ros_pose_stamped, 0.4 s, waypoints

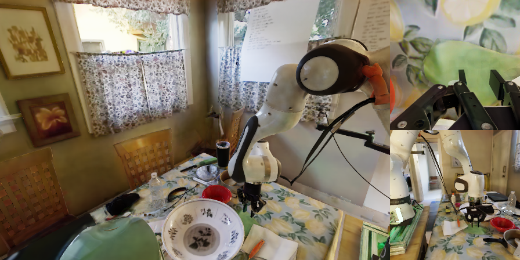R 460 -91 49, 3 10 -100, -99 16 -1, 36. Camera 173 555 721, 62 -69 -36, -76 -65 -6
pose: {position: {x: 0.4601, y: -0.0908, z: 0.0495}, orientation: {x: -0.646, y: 0.762, z: 0.028, w: 0.041}}
gripper: {position: 0.0364}

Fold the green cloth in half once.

pose: {position: {x: 0.4627, y: -0.0917, z: 0.0345}, orientation: {x: -0.654, y: 0.757, z: 0.005, w: 0.011}}
gripper: {position: 0.0367}
